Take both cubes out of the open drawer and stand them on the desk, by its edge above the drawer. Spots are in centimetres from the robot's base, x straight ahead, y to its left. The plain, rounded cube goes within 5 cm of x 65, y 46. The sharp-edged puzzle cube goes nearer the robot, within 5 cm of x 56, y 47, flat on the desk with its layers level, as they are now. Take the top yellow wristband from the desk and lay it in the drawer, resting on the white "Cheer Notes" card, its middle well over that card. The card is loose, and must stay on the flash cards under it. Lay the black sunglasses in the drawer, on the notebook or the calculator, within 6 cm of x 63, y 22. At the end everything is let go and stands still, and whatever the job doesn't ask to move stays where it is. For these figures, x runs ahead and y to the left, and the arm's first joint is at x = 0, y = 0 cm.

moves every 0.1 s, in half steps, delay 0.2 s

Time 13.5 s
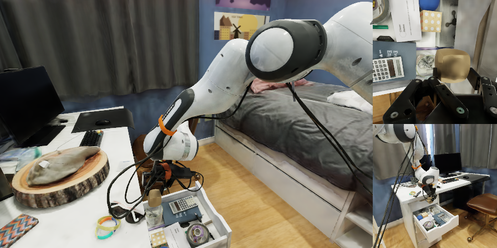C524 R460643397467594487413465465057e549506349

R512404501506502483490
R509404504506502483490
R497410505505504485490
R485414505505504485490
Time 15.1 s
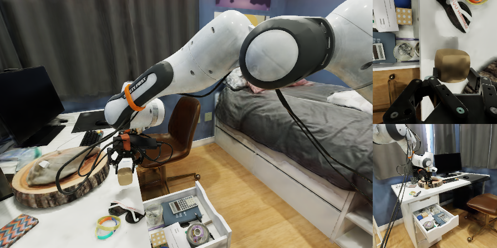C524 R434615395477597489410475464057e540506339

R484532517505504495490
R486524515505504495490
R491520514505504495490
R493520513505504495490
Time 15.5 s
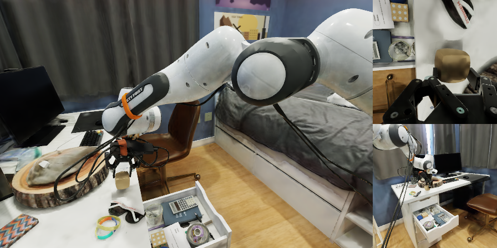C524 R431620396477597489410474464057e538513340

R495520511506502493490
R498522510506502493490
R498516510505502495490
R498512510507504495490
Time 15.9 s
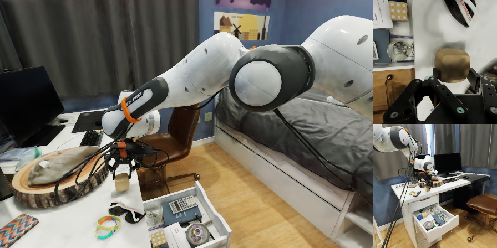C524 R430623396477597489410475464057e538515340

R497506512507504495490
R495504511507504495490
R495502511507504495490
R497504512507504495490
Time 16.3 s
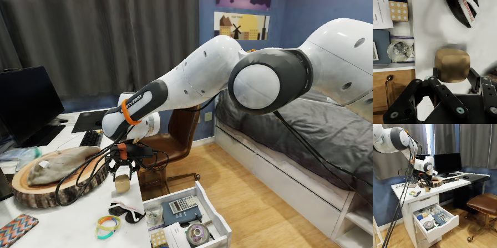C524 R430624396477597489410475464057e537517340

R498504510505502495490
R499504506
R499504504
hold
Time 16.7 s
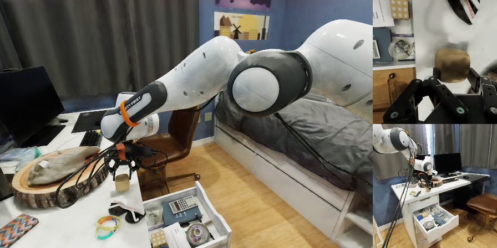C524 R430624397479597492409477464057e537517339

hold
hold
hold
R502500498500500502516
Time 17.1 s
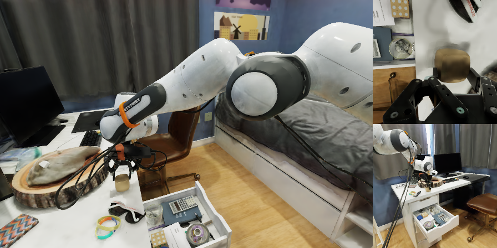C524 R429625397479598492409478465057e536519339

R502500498500500502516
R502500498500500502516
R502500498500500502510
hold
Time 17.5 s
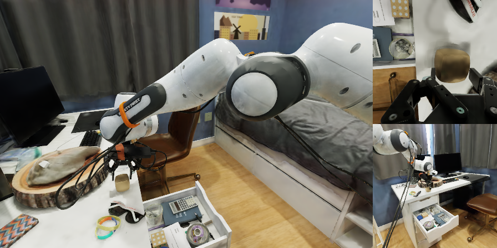C524 R429625397480598492409478465067e536519339

hold
hold
hold
hold
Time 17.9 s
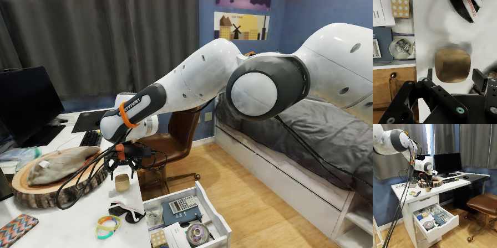C524 R430625397480598492409478465073e536519339

R498496498
R499494496
R503474497
R509454498
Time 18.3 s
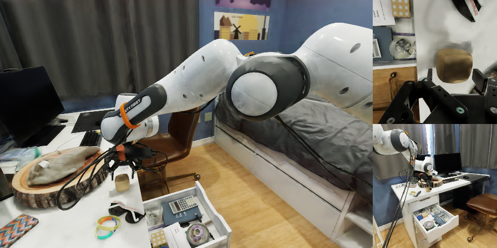C524 R430625398479598493409478465073e536518339

R516432493500494498500
R523420487501490496500
R533432462502476492464
R543448438505464487464
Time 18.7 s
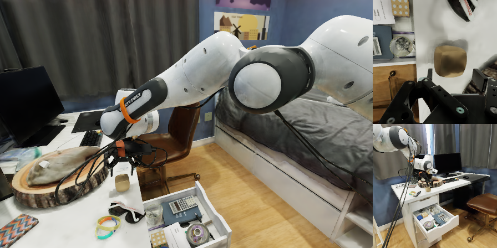C524 R430620398478597493410477464073e537514339

R547470418506456483466
R547484410508452481476
R545496410510450482486
R544500414510450482500
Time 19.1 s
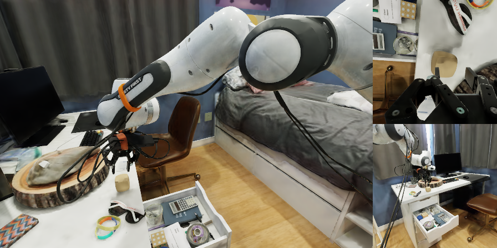C524 R433612391482598493416480449046e540505336

R543504419512450482500
R540504423512450484500
R536508430511454486500
R532510442511460488500
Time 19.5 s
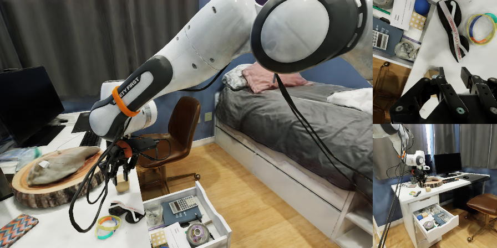C524 R437612377491599494431489429036e540498330

R524512456510466492500
R517508477508476494500
R513510489507482495500
R509512498507488497500
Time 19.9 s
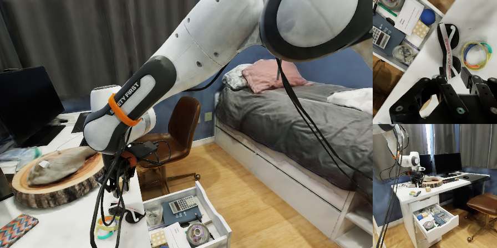C524 R441615367497600496446495416036e541494326

R504514499506490499500
R502516498506490499500
R500514498504492499500
R498514500505492497500
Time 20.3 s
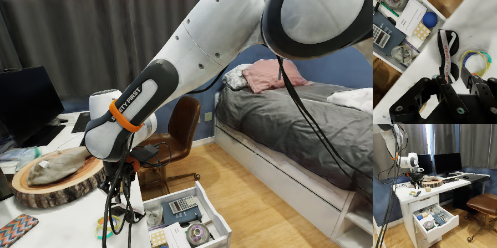C524 R443617364499600497451497413036e541493325

R498514502507492497500
R495512503506494499500
R494510507504496499500
R494508509
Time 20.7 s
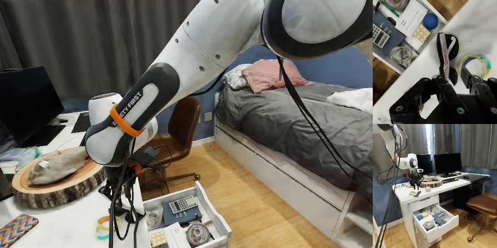C524 R444619362500600498455498411036e540493325

R493506513
R491504512
R491504512
R491504512
R491504512
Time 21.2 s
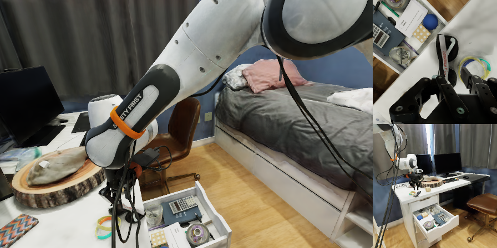C524 R444619362500600498456498410036e540494325

R492504510
R492504508
R494504507
R497502503
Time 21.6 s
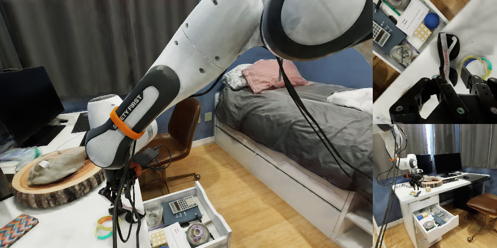C524 R443619363500600499456499410036e540494325

hold
hold
hold
R503498497
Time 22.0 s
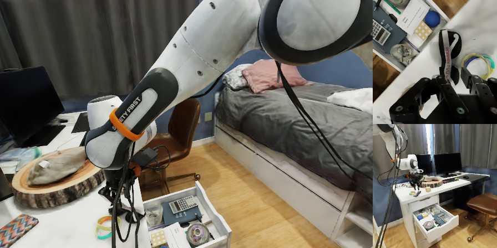C524 R443620364500600500456500410036e539495325

R503498497
R502498498
R504498499
R504498499
R504498499
R502498498
R502498498
R506514501500496500500
R508526502500494500500
R507528504500494500500
R505532503500494500500
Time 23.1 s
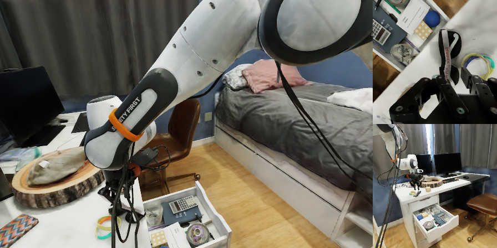C524 R443620364500600500456500410036e539495325

R503532505500494502500
R499530506502494502500
R494524507501494504500
R492522508501494504500
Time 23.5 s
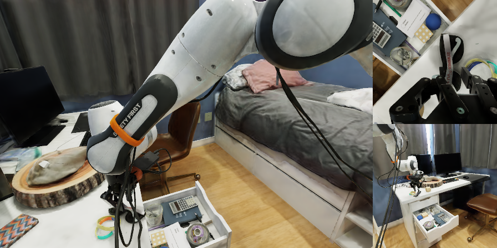C524 R444624363502600499456500410036e538497325

R490522508501494506500
R490524508501494506500
R488526508501494506500
R490522508501494506500
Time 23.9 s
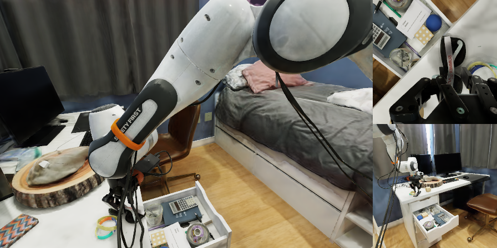C524 R445626363503600499457501410036e538498325

R488516508501494506500
R488510510501496506500
R488508510501496506500
R488506510501496506500
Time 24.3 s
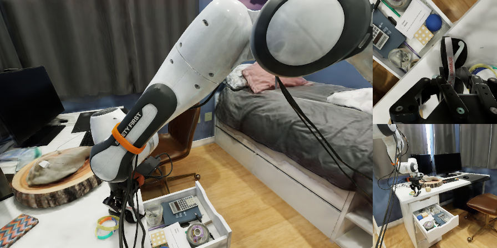C524 R445628363503600499457501410036e537499325

R488506508501496506500
R490508506
R495506505
R496504501
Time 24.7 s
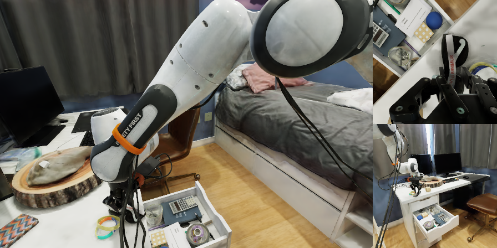C524 R444629364501600500458500409036e537499326

hold
R497498495
R497498495
R499498496
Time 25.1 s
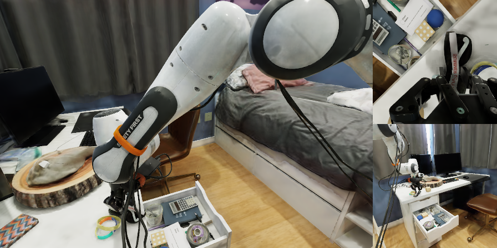C524 R444630365500600500459500409036e537500326

hold
hold
hold
R502500498500500498464
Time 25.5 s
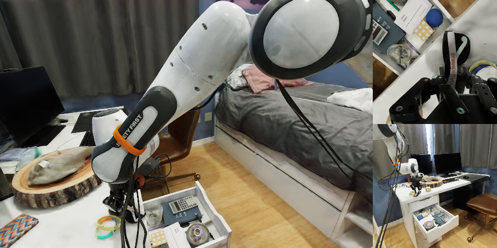C524 R443629364500600500459500409036e537500326

R502500498500500498464
R502500498500500498467
R502500498500500498477
R502500498500500498486
